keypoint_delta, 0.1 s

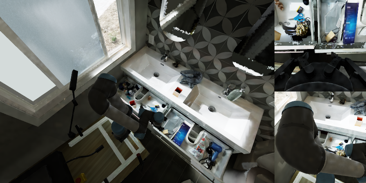R 170 1135 312, 5 100 2, 75 -3 -66, 85. Camera 1109, 0 85 53, 100 1 0

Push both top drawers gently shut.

R463523488485498498493503494
